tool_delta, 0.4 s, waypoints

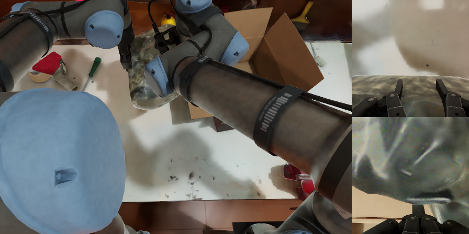R 49 607 500, 2 97 22, -36 -20 91, 1. L -151 618 505, 0 100 0, -15 0 99, 45. Camera 908, 1 90 44, 100 -2 0

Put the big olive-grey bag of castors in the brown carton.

R479498497499501499499 L470500495500499500501
